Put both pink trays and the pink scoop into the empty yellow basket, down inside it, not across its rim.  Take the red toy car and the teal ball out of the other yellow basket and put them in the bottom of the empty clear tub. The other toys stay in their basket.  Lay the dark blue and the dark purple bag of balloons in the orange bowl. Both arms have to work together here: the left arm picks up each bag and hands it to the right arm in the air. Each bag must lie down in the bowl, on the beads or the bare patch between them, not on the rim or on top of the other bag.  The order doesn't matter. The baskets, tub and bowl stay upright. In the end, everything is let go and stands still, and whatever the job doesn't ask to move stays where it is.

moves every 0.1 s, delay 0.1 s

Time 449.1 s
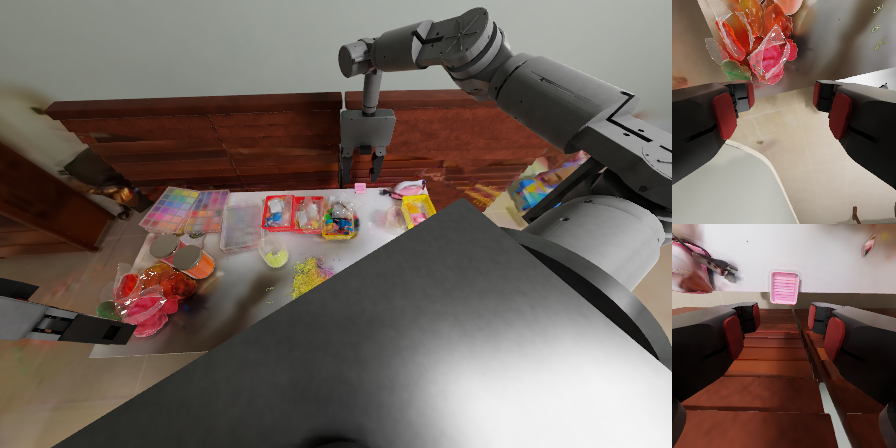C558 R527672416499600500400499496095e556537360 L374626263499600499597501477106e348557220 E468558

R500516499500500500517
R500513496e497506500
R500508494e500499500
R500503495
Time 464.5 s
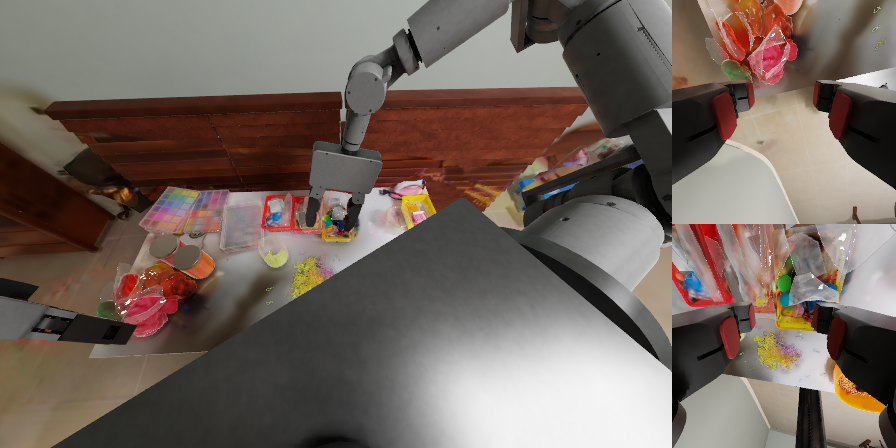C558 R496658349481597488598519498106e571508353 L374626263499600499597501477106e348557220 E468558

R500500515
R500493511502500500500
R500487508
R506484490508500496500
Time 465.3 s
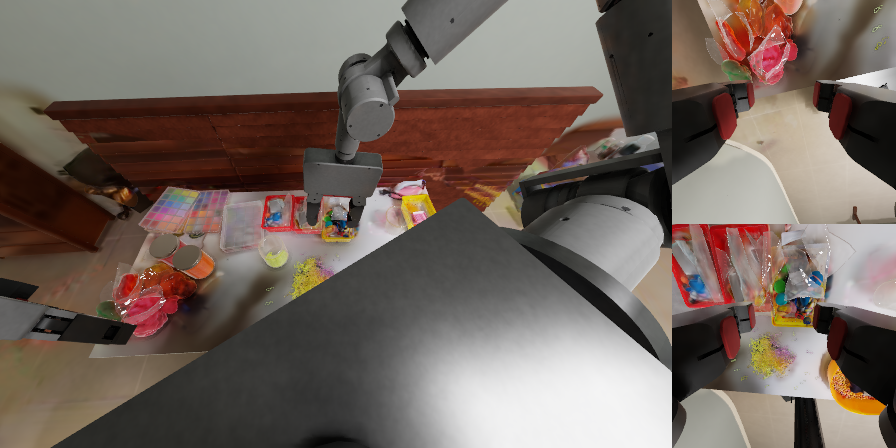C558 R499651347491599509600509500106e558493332 L374626263499600498597501477106e348557219 E468558

R501499497
hold
hold
hold
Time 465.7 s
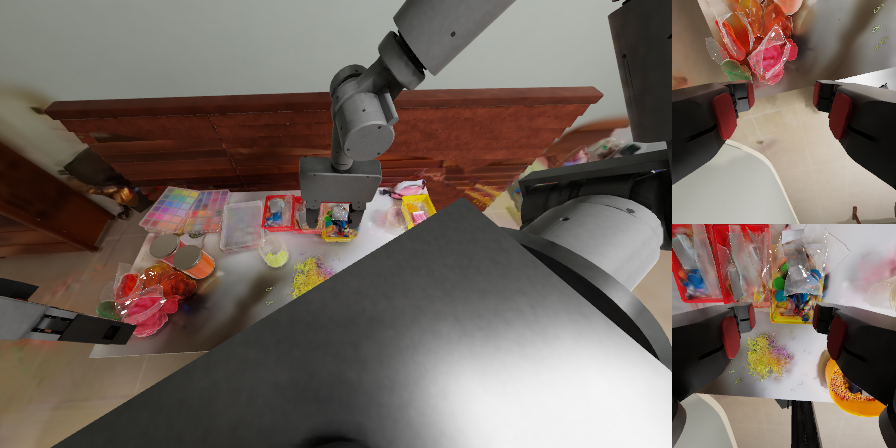C558 R499650344493599513600507502106e553490323 L374626263499600498597501477106e348557220 E468558

R495501503499509502500
R489502507497519505500
R483503511495528508500
R479504513494533509500
R477504514492534509500
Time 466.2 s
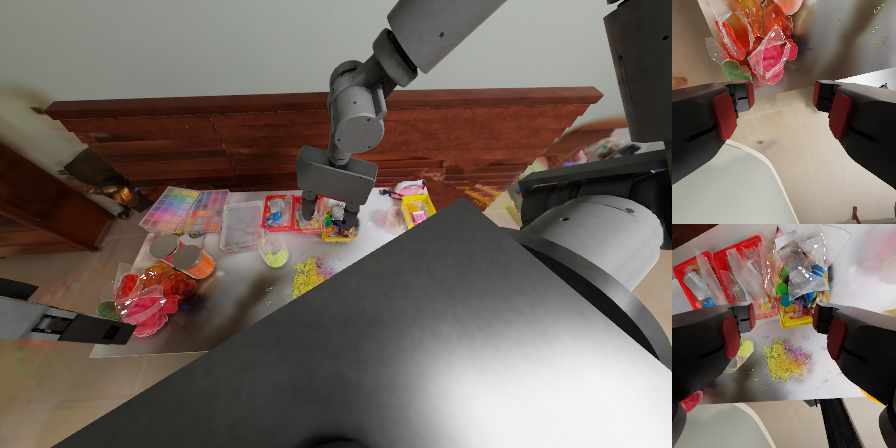C558 R494651348489599512595514471106e552491325 L374626263499600498597501477106e348557220 E468558

R478505514492534509500
R479505514491534508500
R478504514490534508500
R483507510492526506500
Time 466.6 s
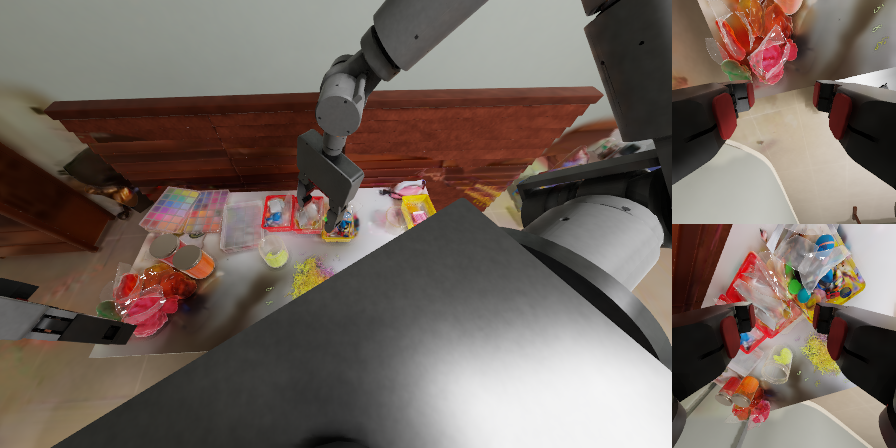C558 R485652354481598507566518427106e551495329 L374626263499600498597501477106e348557220 E468558

R489510507495518503500
R498511504498508501500
R504511503
R508507504
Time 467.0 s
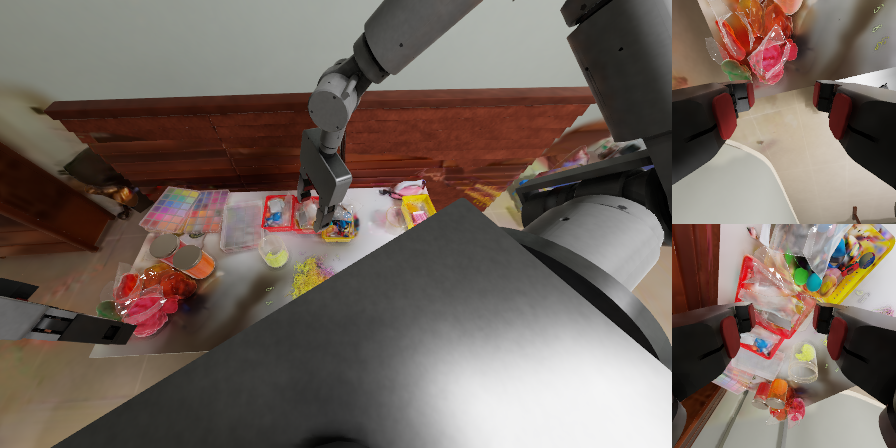C558 R481655358478597506548516413106e549498332 L374626263499600498597501477106e348557220 E468558

R509503505
R509502506
R510501506500498500500
R511501506500497500500e513501511
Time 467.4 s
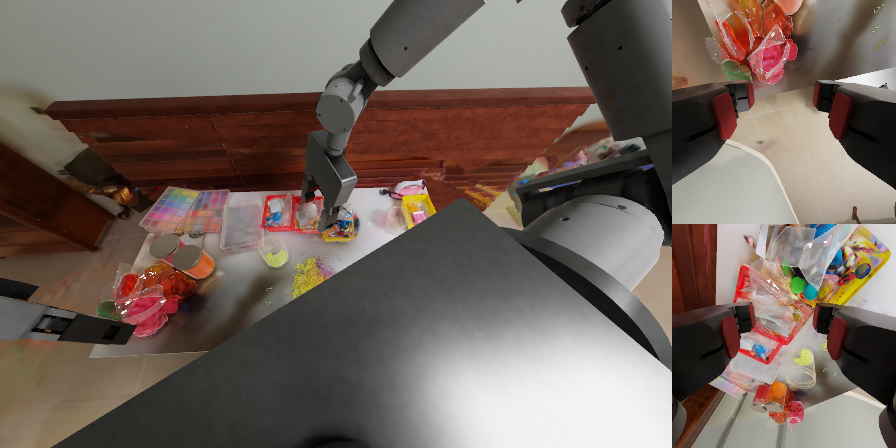C558 R484657359478597505548516414106e551499334 L374626263499600498597501477106e348557220 E468558

R510501506500497500500
R506502503
hold
hold
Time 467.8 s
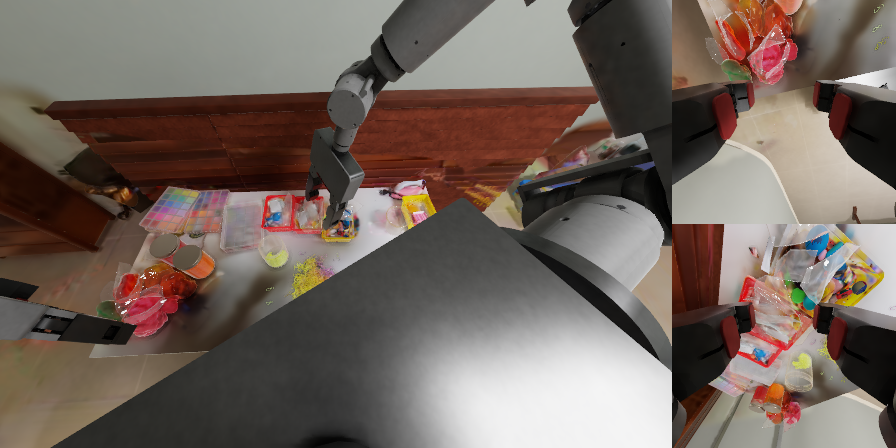C558 R488657361477597505550516415106e555499337 L374626263499600498597501477106e348557220 E468558

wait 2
R494499495499494501500
R488499491498488502500
R491499487498482501500
R495500485499479501500
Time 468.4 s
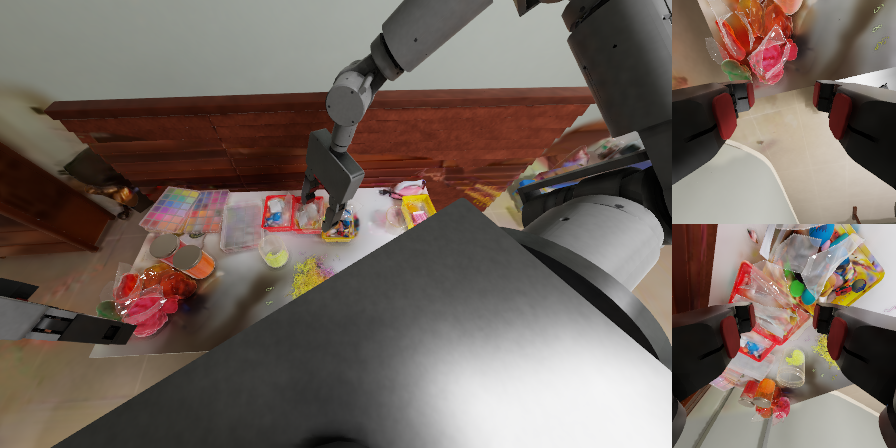C558 R485657358476597500561515422106e557501341 L374626263499600498597501477106e348557220 E468558

R499500482499476501500
R500500482499475501500
R502501482499474500500
R503501482499474500500
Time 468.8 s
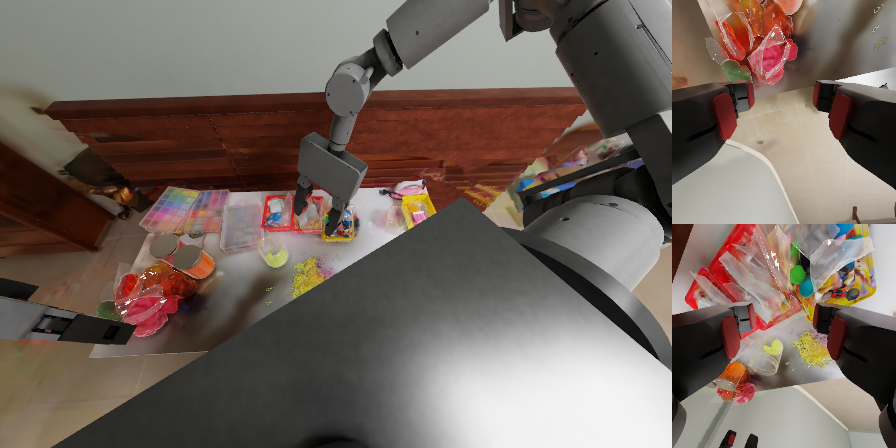C558 R484657350477597490584515448106e562506348 L374626263499600499597501477106e348557220 E468558

R506501483500474500500
R508501484500474500500
R506501492501481500500
R504501501502488500500
